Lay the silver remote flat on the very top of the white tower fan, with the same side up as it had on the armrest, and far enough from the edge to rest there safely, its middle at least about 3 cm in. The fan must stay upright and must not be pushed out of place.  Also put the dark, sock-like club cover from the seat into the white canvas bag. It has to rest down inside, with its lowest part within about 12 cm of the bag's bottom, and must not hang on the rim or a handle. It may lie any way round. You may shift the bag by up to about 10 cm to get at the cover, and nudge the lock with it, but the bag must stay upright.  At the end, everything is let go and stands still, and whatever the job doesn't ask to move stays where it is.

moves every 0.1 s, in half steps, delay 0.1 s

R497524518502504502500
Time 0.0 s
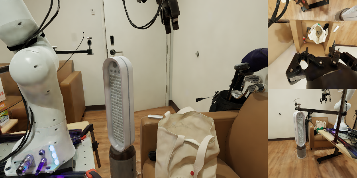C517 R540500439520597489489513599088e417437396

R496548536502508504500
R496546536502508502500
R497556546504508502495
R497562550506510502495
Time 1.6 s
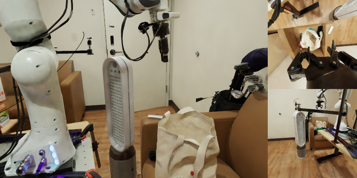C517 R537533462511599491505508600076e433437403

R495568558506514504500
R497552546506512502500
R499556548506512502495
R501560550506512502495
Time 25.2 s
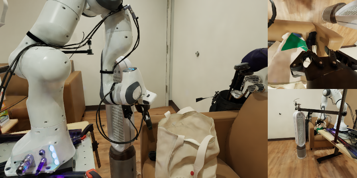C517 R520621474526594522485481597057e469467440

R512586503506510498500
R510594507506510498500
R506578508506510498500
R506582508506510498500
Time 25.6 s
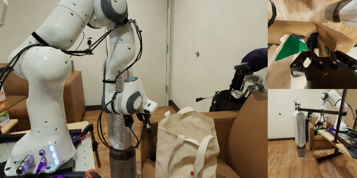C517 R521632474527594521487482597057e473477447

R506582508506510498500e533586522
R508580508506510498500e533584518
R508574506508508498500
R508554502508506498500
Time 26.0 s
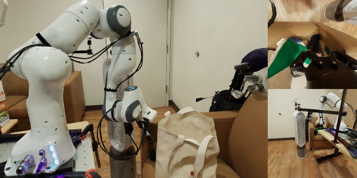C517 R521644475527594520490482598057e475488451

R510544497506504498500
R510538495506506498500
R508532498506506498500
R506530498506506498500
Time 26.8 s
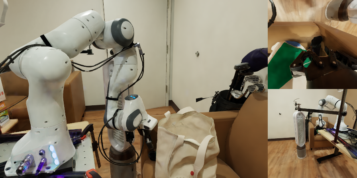C517 R522654476528594520491482598057e477499454

R504518496506506500500
R502512496506504500500e521516487
R502506494506504500500
R502504494506504500500
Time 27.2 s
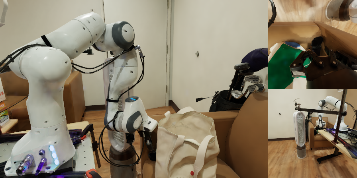C517 R522656476528594520491482598057e478501454

R502502492506504498500
R502502492506504498500
R500502492
R498502492
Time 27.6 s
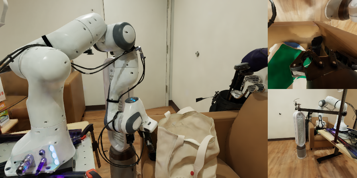C517 R523657476529593521493480598057e479502453

R498500496
R498496498
R498496500
R498496500
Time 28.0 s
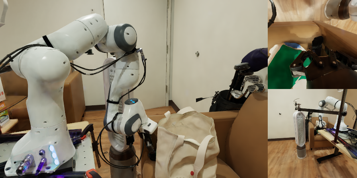C517 R523657476529593522493479598057e480503453

R498496498
R498496498
R498496498
R498496498
R498496498
R498496498
R498496500
R500496500
R500496500
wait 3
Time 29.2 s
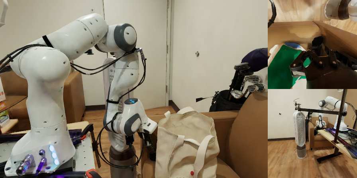C517 R523657476529593522493479597057e480502453

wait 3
R506524502
R510542505
R514558507500502498500
R515556509
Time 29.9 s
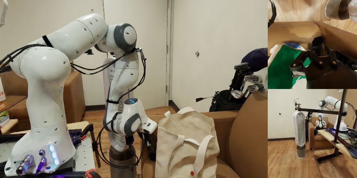C517 R523658475530593522493479598057e480504453

R515560511
R513558513
R513554513
R511552511
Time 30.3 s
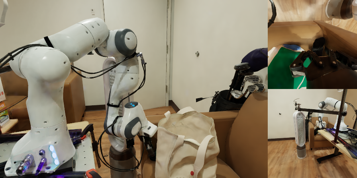C517 R523662475530593521494480598057e480508454

R511548511
R509546512
R509544512
R509544512
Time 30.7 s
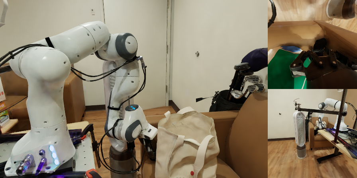C517 R524666476530593521493480598057e481512454

R507540512
R507534510
R505530510
R505526510
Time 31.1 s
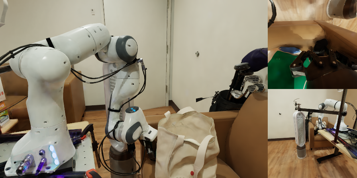C517 R524668476531593521493480598057e481514454

R504524508
R502524508
R502522506
R500516506
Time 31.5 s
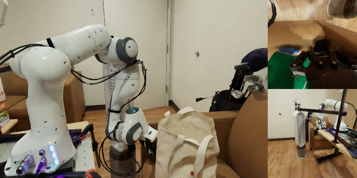C517 R525670477531593522493480598057e481516454

R500510504
R500502502
hold
hold
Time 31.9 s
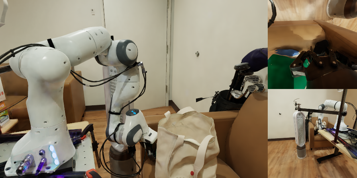C517 R525672477531593522493479598057e481518454

hold
R498496498
R498496498
R498496498
R500496498
R500496498
R500496498
R498496500
R498496500
R498496500
hold
R498498498
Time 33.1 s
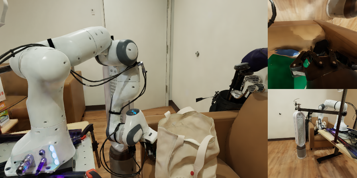C517 R525672477531593522494479598057e481518454

R498498496
R496500496
R498500498
R498498500
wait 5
R500502500500498498460
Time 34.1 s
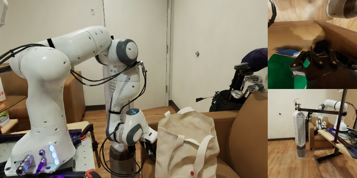C517 R525671477530593522494479598057e481517454

R500502500500498498460
R500502500500498498460
R500500500500498498460
R500500500500500498464
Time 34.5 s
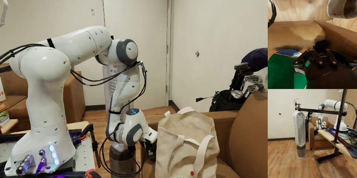C517 R525671477530593522494479598032e481517454

R500500500500500500473
R500500500500500500482
R500500500500500500489
R500502500500500500490
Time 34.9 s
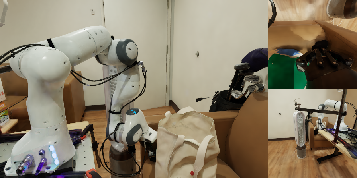C517 R525671477530593522493479598011e481517454

R500502500500500500490
hold
hold
hold
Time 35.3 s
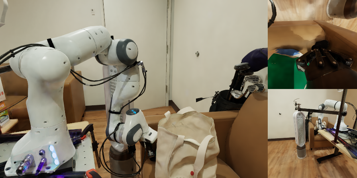C517 R525671477530593522493479598010e481516454

hold
R482486499498496506491
R464472500499492512491
R442456497495488518491
R428442496493488524491
R415428493488490531491
R407416492484492535491
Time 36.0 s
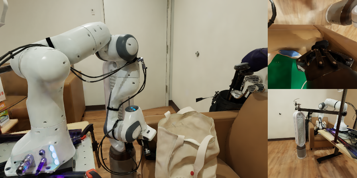C517 R516667477521596521488482598010e481508452

R397404492480492537491
R387398493480492539491
R379392491478492541491
R373388488479494543491
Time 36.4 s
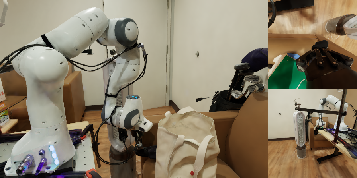C517 R503659476504599512488489599010e482494447

R381376483479496545491
R393366478479496547491
R428348470483494543491
R460336464486492541491e482378369
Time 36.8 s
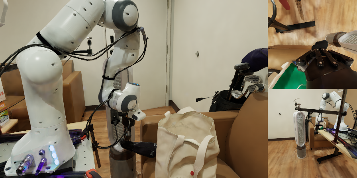C517 R482641475476597499487498599010e482475433

R488328459490492535491
R498324460492490533491
R504324462496490526491
R506326466497488522491
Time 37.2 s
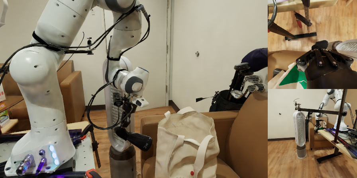C517 R480621471461592493483500599010e480462419

R510328463499488514491
R512330463498488508491
R514328463498486502491
R516328461500486500491
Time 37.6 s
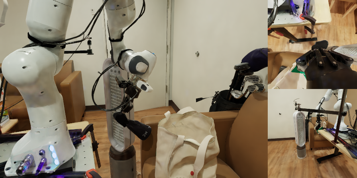C517 R482597466453587489477500597010e467450410

R518328461500486498491
R520326463502486496491
R530328464502486496491
R538328468504486496491
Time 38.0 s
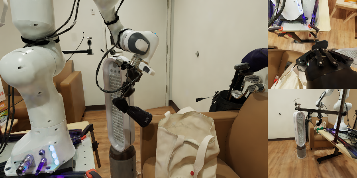C517 R484575460453587484470501595010e447441408

R558338466504484498491
R576348465506482500491
R588380469506482502491
R594408470504482502491
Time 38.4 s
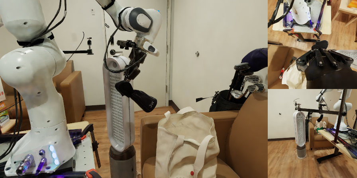C517 R491553454456587480462501592010e433438407

R597430472504484504491
R575452483502488504491
R581464487502488504491
R589472487502486504491
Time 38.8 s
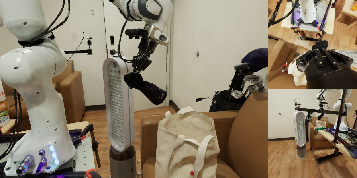C517 R501544449457588478455501590010e435438406

R601474484504484504491
R586478491504488506491
R592482491504488506491
R597484488504488506491
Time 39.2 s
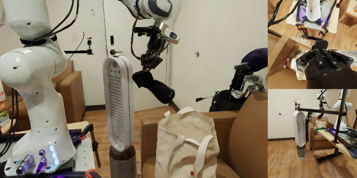C517 R512542445459588475450500586010e443439405

R607484486504486504491
R590486491504490504491
R593488488504490504491
R593488488502488504491
